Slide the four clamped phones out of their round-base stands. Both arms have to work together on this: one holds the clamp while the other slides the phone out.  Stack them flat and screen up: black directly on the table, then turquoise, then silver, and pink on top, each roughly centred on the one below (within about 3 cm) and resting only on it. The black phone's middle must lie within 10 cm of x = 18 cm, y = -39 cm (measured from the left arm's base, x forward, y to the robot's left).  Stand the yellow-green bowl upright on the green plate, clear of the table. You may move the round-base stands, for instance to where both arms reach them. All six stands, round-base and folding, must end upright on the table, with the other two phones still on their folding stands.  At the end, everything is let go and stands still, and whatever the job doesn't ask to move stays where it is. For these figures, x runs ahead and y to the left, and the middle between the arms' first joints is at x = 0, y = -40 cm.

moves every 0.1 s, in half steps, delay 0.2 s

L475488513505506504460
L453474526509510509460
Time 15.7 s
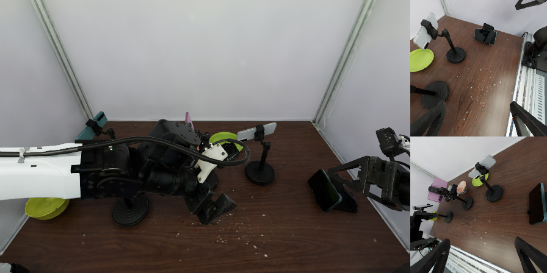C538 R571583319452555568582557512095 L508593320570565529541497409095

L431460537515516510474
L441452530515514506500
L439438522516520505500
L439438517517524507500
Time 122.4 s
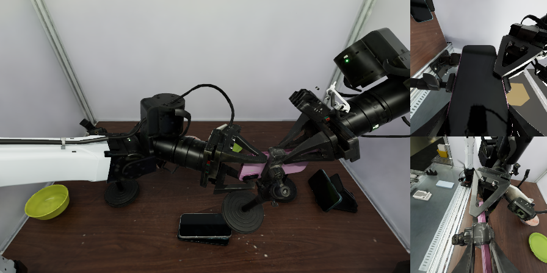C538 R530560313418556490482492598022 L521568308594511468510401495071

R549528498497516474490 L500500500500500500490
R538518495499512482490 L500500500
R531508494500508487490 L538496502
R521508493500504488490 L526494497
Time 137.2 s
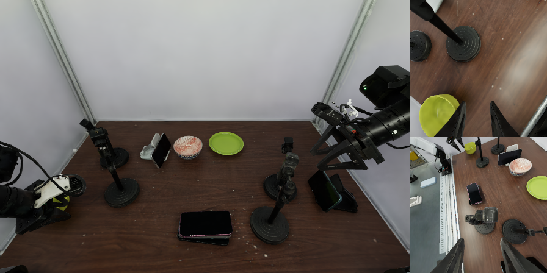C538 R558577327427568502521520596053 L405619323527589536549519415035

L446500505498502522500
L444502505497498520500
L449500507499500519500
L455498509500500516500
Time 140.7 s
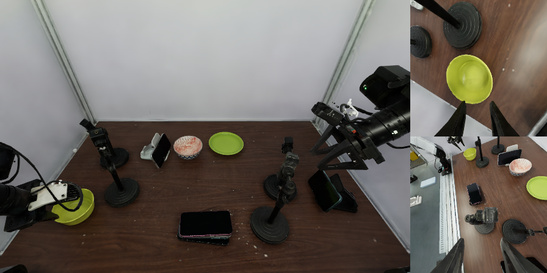C538 R558577327427568502521520596053 L400621323515593534527530409035

L499554503496494500500
L499562510497494499500
L499568514
L501572518
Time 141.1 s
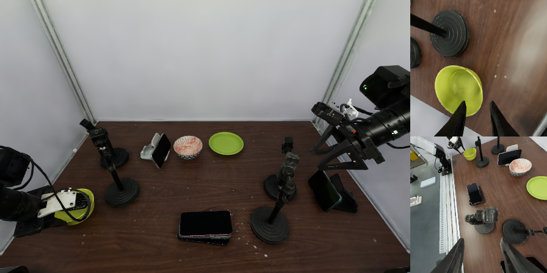C538 R558577327427568502521520596053 L404625322516593532524528407035

L501552515
L500532512
L502516508
L503514501
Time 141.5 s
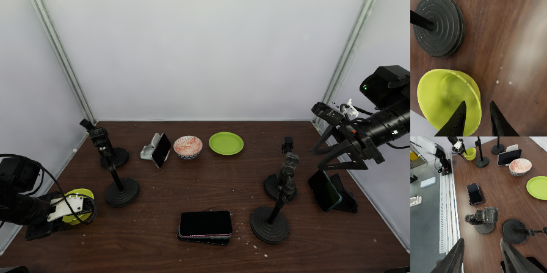C538 R558577327427568502521520596053 L403633324516594530525525407035

L503516496500498500465
L503516494498498501465
L501514493498498501482
L501512493
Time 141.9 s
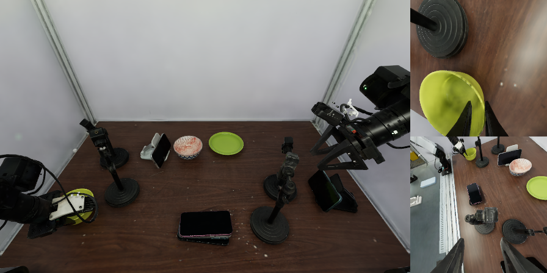C538 R558577327427568502521520596053 L403633325516593532525527407011

L500512491
L500512491
L501482490
L504450491496504500497
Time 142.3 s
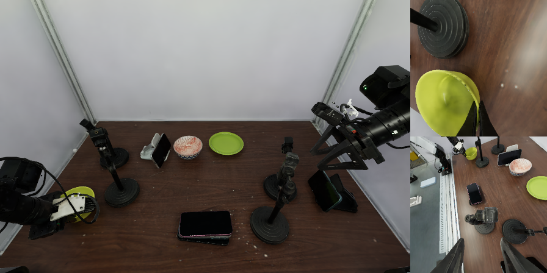C538 R558577327427568502521520596053 L404634325516593534526529408004

R511496519499506498480 L520434473496514500497
R522492540496514497480 L536422458497526499497
R530490554495518496488 L544420456504532500497
R520504566490522494500 L556434449504536498497
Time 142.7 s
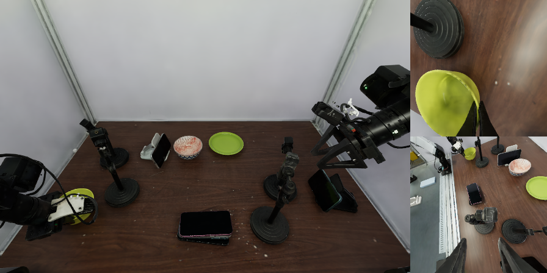C538 R559577328427569503523519595040 L405631322516594530524525406004

R506516570485524492500 L565450444499538498497
R497518565483524493500 L565460451499534498497
R480522572487526493500 L570468466499532498497
R465528574490526494500 L576468486503528496497
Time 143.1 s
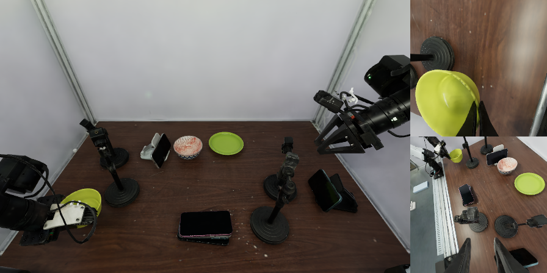C538 R562575336430571508533521592034 L415624315522594527503527404004

R457530567493524495500 L575468500504524495497
R452530567493524495500 L581468524506520494497
R450532568493526495500 L587466546510518493497
R446536568493526495500 L599462560512520489497
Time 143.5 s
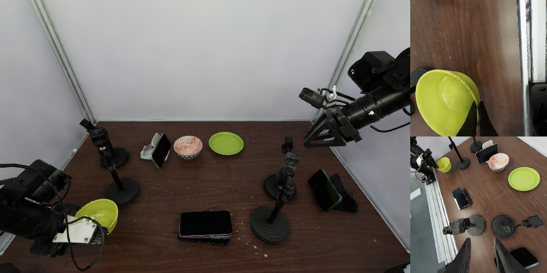C538 R558578343433574511542525587034 L426625308525595517483522404004

R460528556496520497500 L580460555516514487497
R459526554498520496500 L578456564517514486497
R457526555498520496500 L581454570517516486497
R445534557498520496500 L596450580517520486497
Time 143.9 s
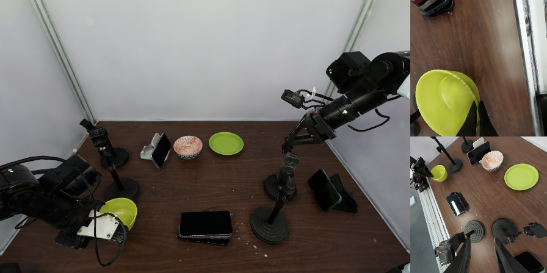C538 R552582349437576514551527582034 L436627311524596511473518405004

R453528551499516498500 L579454566516518487497
R453526553501518497500 L578458564514520488497
R452524554501520497500 L578450564516524487497
R439528556501522497500 L596448575513528486497
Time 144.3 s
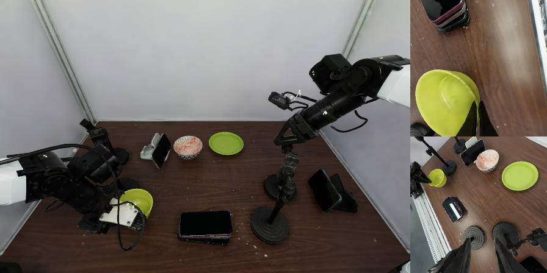C538 R546586354440578516557528577034 L445626318525596511468519407004

R451524547502518499500 L578456560513524486497
R452526549502520499500 L578456556510524485497
R451524552502520499500 L580456555508526486497
R439528556502522499500 L595452567508530486497
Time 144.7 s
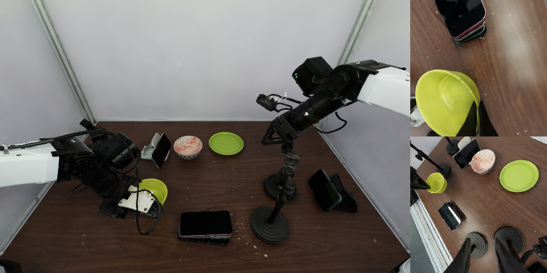C538 R540590358443580518563529572034 L454625327526596511461521410004

R449526548502516499500 L577458549507524487497
R449528548502518499500 L571460543506526490497
R448524551504520500500 L572460545504526491497
R438526554504522500500 L587458560503528489497
